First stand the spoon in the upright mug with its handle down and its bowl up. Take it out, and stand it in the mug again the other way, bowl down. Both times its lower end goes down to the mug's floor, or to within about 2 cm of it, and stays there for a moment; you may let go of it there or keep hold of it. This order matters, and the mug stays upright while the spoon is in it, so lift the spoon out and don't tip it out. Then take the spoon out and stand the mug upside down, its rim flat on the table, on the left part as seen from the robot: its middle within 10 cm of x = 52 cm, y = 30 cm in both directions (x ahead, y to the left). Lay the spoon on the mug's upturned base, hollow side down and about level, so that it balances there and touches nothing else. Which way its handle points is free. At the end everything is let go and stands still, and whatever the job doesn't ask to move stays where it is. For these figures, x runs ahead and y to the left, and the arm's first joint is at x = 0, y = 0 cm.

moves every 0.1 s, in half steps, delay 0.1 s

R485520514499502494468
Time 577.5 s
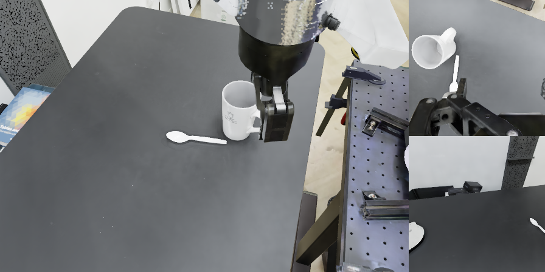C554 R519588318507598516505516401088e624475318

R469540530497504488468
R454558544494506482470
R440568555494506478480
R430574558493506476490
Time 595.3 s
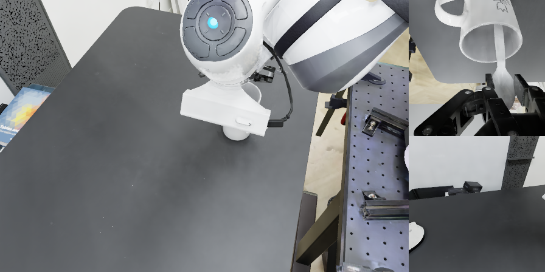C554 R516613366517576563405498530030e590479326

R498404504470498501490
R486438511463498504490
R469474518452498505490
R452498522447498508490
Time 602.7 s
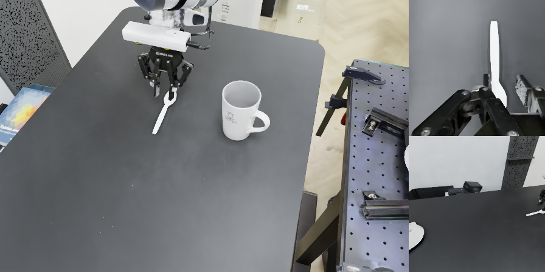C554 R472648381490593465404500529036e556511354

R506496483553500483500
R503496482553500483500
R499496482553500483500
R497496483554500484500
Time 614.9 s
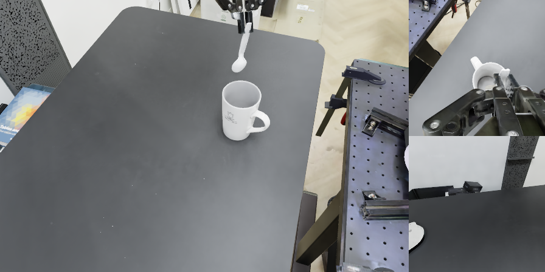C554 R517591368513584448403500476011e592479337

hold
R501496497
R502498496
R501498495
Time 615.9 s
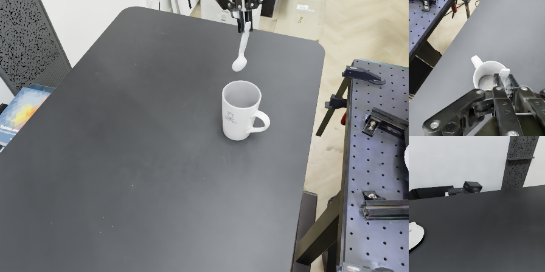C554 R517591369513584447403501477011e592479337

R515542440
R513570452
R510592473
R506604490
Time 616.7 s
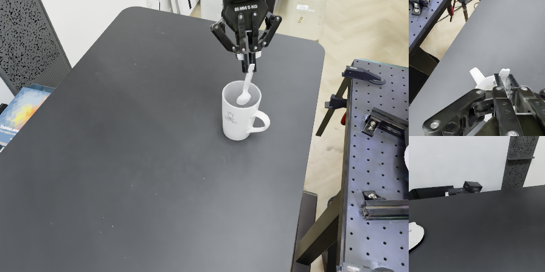C554 R520607358513583446402502479011e589480336

R498568515502494503490
R498562515502494503490
R498554515503496505490
R496550516503496505490
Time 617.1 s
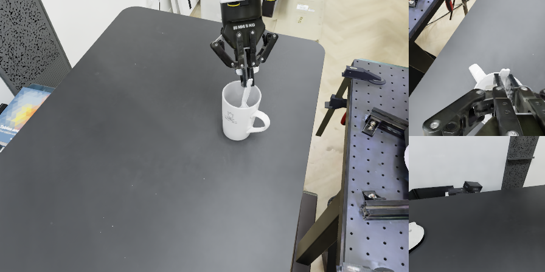C554 R520615358514583446402502479011e583482336

R496546516503496505490
R498540515503494505490
R498538515503494505490
R498538515503494505490
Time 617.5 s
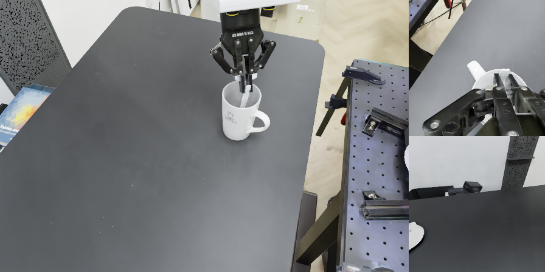C554 R520619358513583446402502479011e580484336

R498538515503494505490
R498540515503494505490
R498536515505496504490
R498530515505496504490
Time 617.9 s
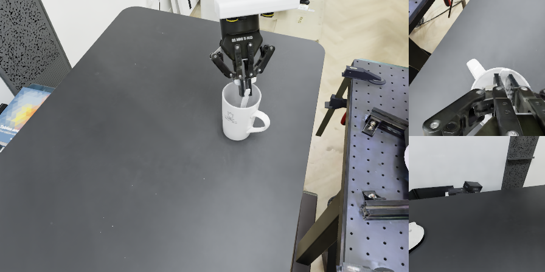C554 R520622358513583446402502479011e578485336

R498524515503494505490
R499520514503494505490
R499518514503494505490
R498516513
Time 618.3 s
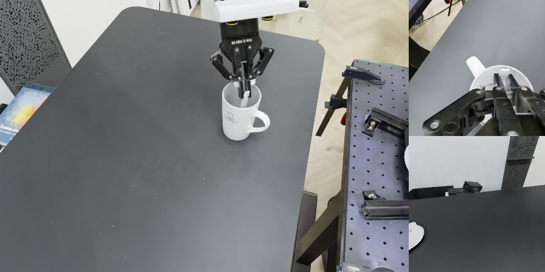C554 R520623359513584447402501478011e577485336

R500512507
R500506504
hold
hold
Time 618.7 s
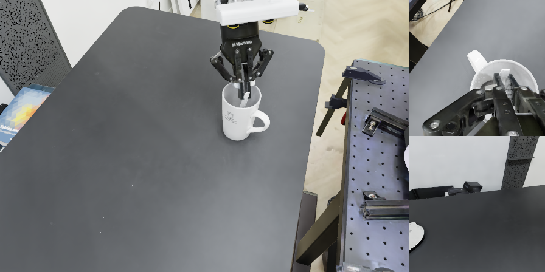C554 R520626360513584448403500476011e576486336

R497496499
R497496499
hold
hold
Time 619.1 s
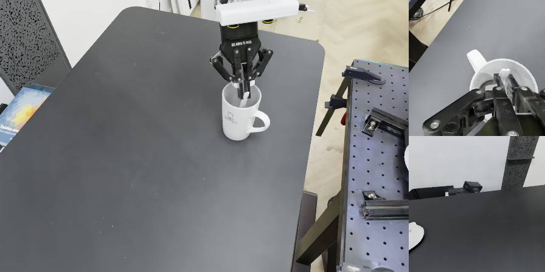C554 R520625360513584448403500476011e576486336

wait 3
R502452499
R502404499
R503360498
R508328498
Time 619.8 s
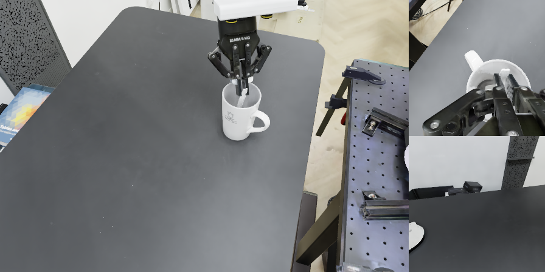C554 R518621360512584448403499475011e579485336

R506320494495504496490
R503328489492504495490
R481368483485502490490
R462410479477500486490
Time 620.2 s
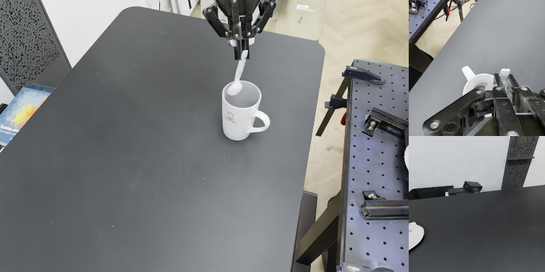C554 R515596359510583445403496476011e591479336

R456450482476500484490
R450510483476500484490
R451558488479500485490
R454582490480498486490
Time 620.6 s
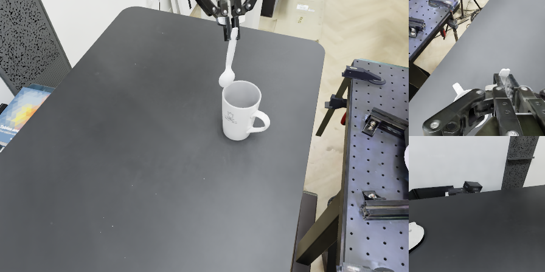C554 R509586356512576436403496477011e588481337

R457594491481496488490
R460594491481496488490
R461592493480496491490
R470566497484496493490
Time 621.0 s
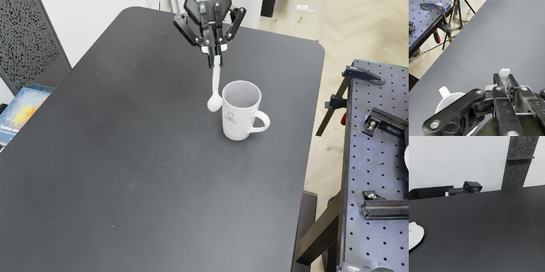C554 R503600353515569429402499478011e573489339

R467564496484496493490
R462564495481498492490
R456570489480498493490
R465558493483496494490
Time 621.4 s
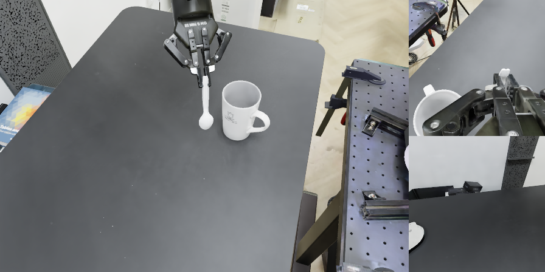C554 R498610352516563424402499478011e563498342

R462562490480496493490
R452562487477496493490
R445562486474496492490
R454564486479496492490
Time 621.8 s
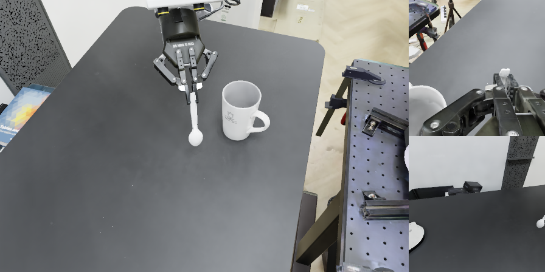C554 R492619349517555419402499478011e555508347

R465564488483496491490
R480556493489496493490
R489546497494496494490
R492536514500498496490
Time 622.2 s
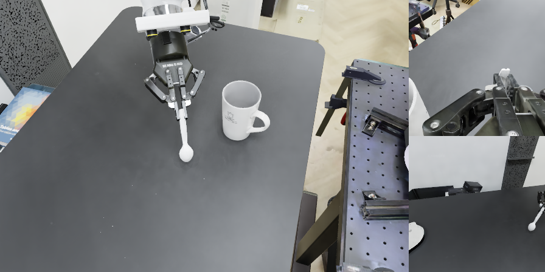C554 R487628347519549415403499478011e549520351

R490532529506498499490
R487546548513498499490
R486556562519498500490
R486572571523498500490
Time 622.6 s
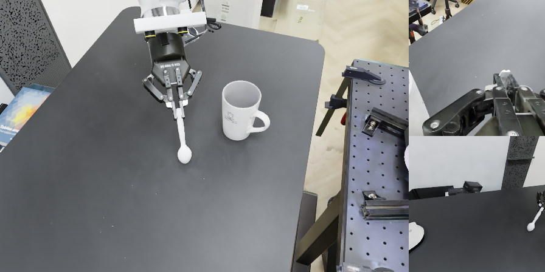C554 R485630350518549415402498478011e548524353

R489584574528496500490
R490596569528496500490
R493598558528494500490
R497588541522494498490
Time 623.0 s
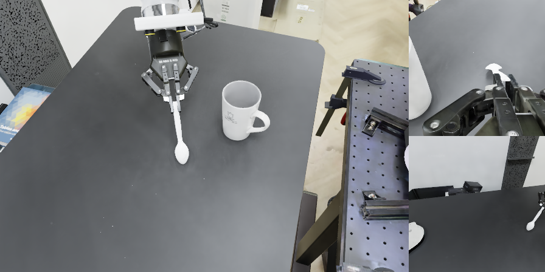C554 R482637360515556419402497480011e547528355

R502578531520492498490
R506566526520492498490
R507556524517492497490
R508550521517492497490
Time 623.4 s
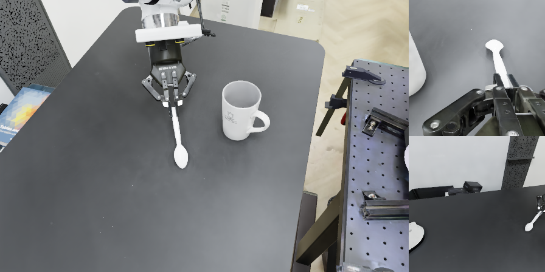C554 R481646363514561422402498480011e546532356

R510542517514492496490
R509540515514492496490
R511538514514492496490
R511538514514492496490
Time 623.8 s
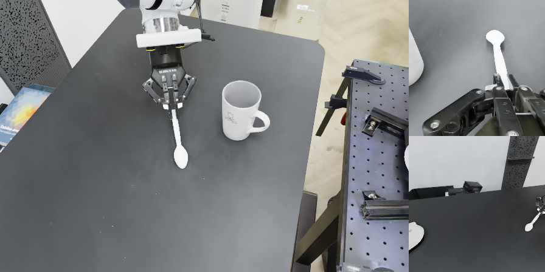C554 R480649365514564424402498480011e545534356

R511538514514492496490
R512534512512492497490
R511528510510492497490
R512524509510492497490
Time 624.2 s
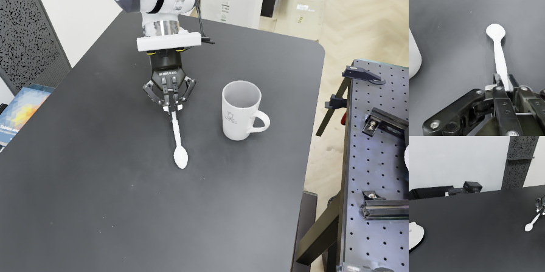C554 R480652365513565425402498480011e545535356

R512522509510492497490
R512522509510492497490
R512522509510492497490
R511518507509492495490
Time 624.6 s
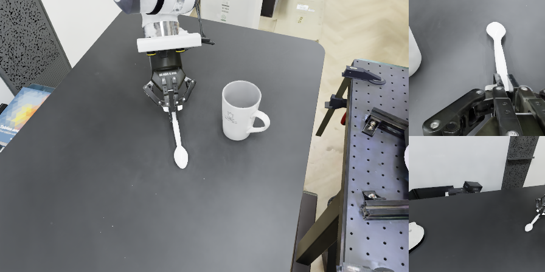C554 R480653366514566426402498479011e545535356

R510514506505494497490
R505506504
R502502503
R502498503
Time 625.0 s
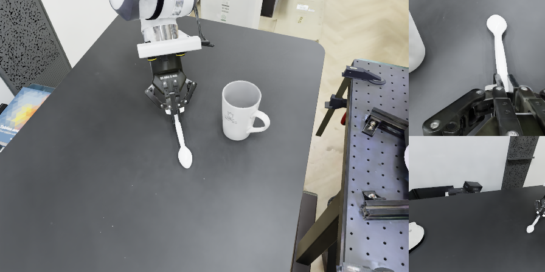C554 R481655366517568429403500476011e544536354

R501496502
R500496500
R499496498
R499496498
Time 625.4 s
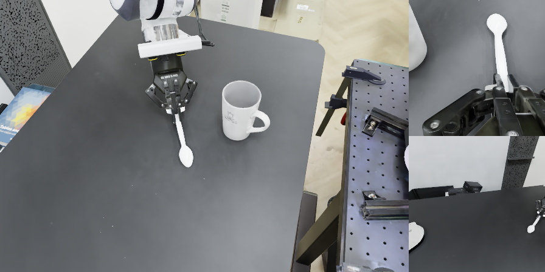C554 R482655367518568429403500476011e544536354

R498496497
R498496497
R499496498
R499496498
R499496498500502500516
R498496497500502500516
R498496497500502500516
R498496497500502500507
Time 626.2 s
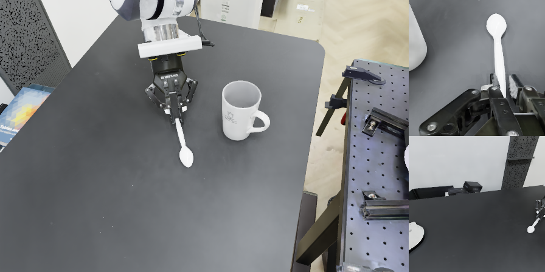C554 R482655367518568429403500476023e544536354

R498496497
R498496497
R498496497
R498496497
R499496498
R499496498
R499496498
R501472502497502499500
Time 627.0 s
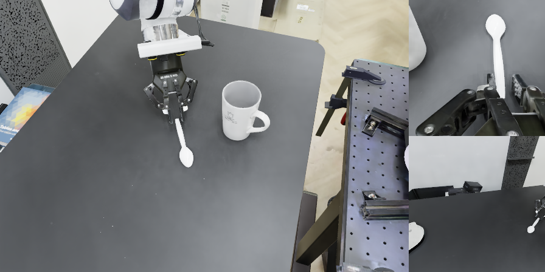C554 R481655367518568429403500476027e544536354

R503448505
R512442532489504497540
R522442557481506495540
R527458561481506495540
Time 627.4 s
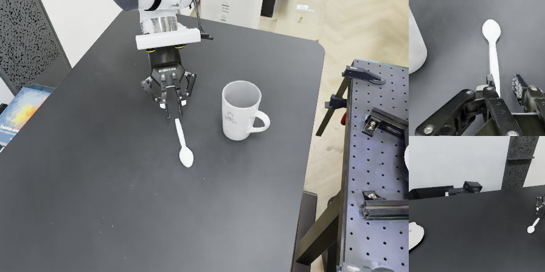C554 R481650369516567428403499478033e545534356

R540472567474508495540
R550484564468508493540
R569490541460508491532
R582496523455508492523
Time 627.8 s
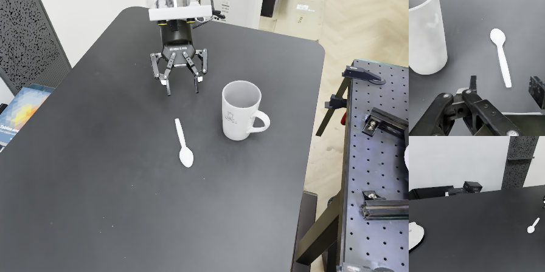C554 R487642378511558419401498485070e550535365

R561502508466504494514
R560498499466506497505
R565490492462506499500
R552490490469504500500
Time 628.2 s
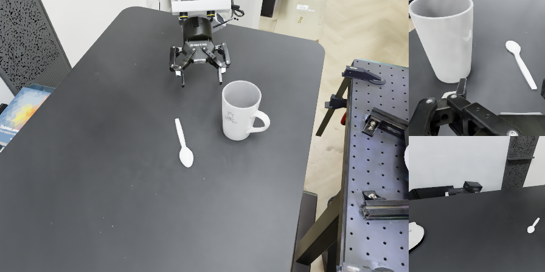C554 R498641381509542410400500490089e554539374

R558490491468508501500
R560490492468508501500
R559488490468508501500
R544494492473506502500
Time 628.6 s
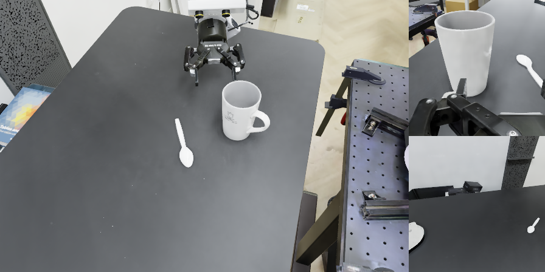C554 R507639380506529405400501494089e557540378

R538494494476506503500
R533494492479504503500
R531494493480504502500
R527496495483504503500
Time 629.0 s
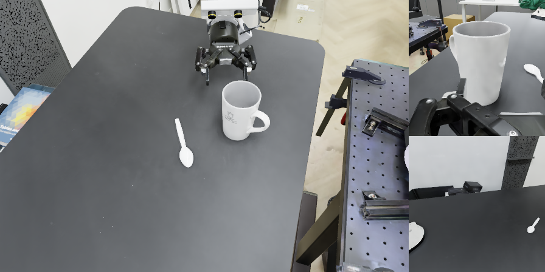C554 R513637380502520402400501498089e560541381

R526496496485504502500
R524496497485504502500
R523496496485504502500
R521498497486504504500
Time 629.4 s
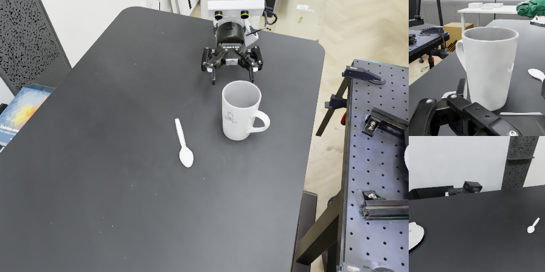C554 R516637380501516401400502499089e561541382

R520500498486502504500
R513500499489502504500
R509502499490500503500
R506502499493500504500
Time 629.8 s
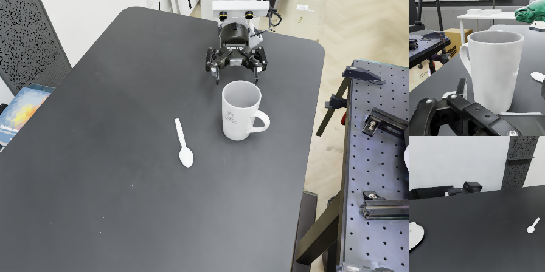C554 R518636379499512401400502501089e562542383

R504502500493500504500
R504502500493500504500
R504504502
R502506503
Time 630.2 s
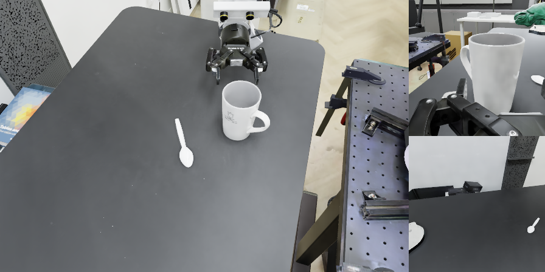C554 R518636379499509400400501501089e562542383

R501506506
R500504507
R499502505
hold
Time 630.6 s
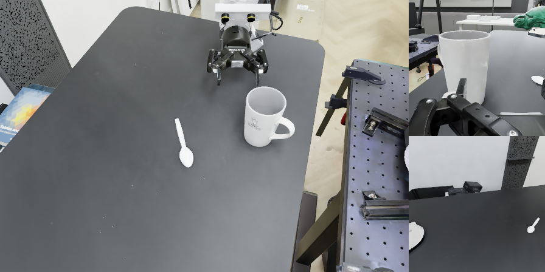C554 R519636379499508400400500501089e562544384

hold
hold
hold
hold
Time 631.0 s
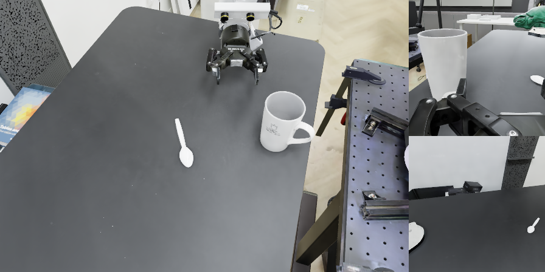C554 R518636379499508400400499501089e562544384

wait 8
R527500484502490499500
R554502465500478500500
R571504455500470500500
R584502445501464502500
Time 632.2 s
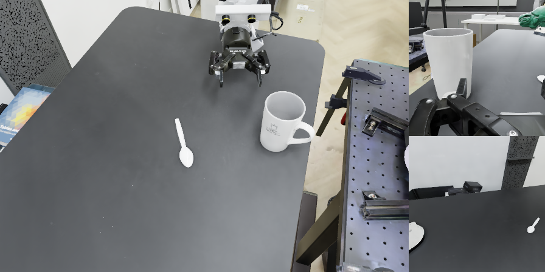C554 R522637377504508400400501496089e561544383

R589498442501462502500
R585492447502466503500
R569490445504474502500
R556492441505482504500
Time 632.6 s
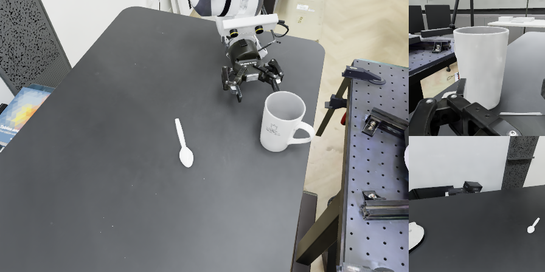C554 R533639369521506402402501479089e558543379

R543494439506490506500
R539496440506494506500
R530494456506496506500
R527494463508496505500
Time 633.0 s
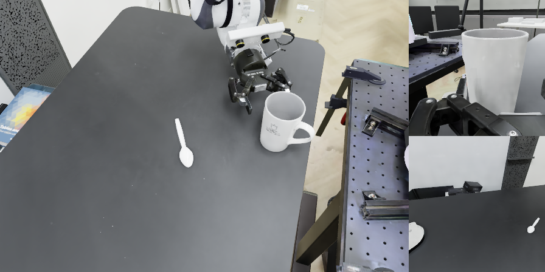C554 R537639361525505403403501475089e555538375

R523494465508496505500
R520494474506496506500
R517494474506496506500
R515496475506496506500
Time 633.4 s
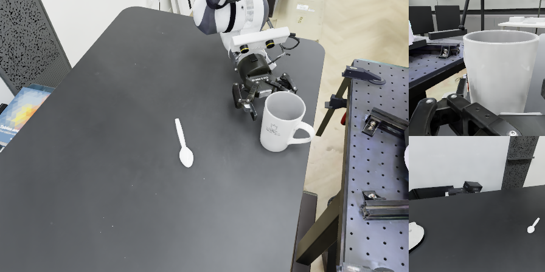C554 R539639357525506403403502475089e555535373

R514498473506496506500
R511496479506498506500
R511496479504498507500
R508496479504498507500
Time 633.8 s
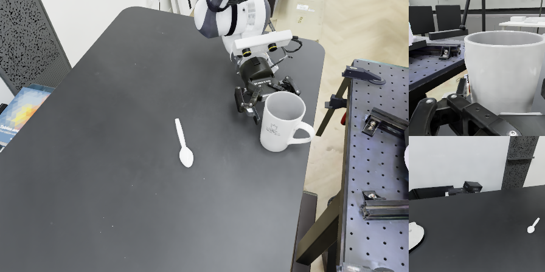C554 R541640354526506404403502474089e554534372

R509496476504498507500
R507498477506498506500
R505498481506498506500
R503496486506498506500
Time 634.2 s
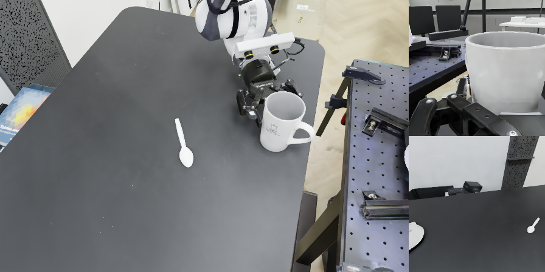C554 R542640352526506404403502474089e554533371

R501496490504498507500
R500496493504498507500
R501494495503498505500
R503494498
